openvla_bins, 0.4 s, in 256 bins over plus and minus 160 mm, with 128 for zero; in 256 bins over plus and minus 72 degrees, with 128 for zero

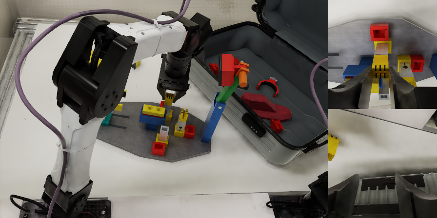R 521 151 818, -18 50 84, -92 20 -32, 56. L 16 -37 822, -8 36 93, 98 20 1, 22. Camera 710, 13 -64 -76

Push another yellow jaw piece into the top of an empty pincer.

129 121 119 137 121 107 166 131 119 118 131 130 126 135
